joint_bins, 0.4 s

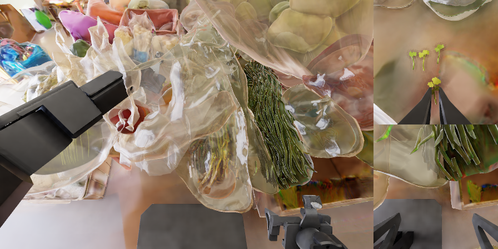R joints 51 8 -5 -123 -10 0 35, 237 -251 35, 61 0 -80, 0 -100 0, 99. L joints 46 -22 -60 59 50 1 -48, 698 142 46, 43 -23 -87, -49 -87 -1, 10. Torso joints 23. Base. Camera 219 26 566, 50 0 -87, 0 -100 0

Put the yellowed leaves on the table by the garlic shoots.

128 128 128 128 128 128 128 253 126 131 128 121 127 128 131 26 128 128 128 128
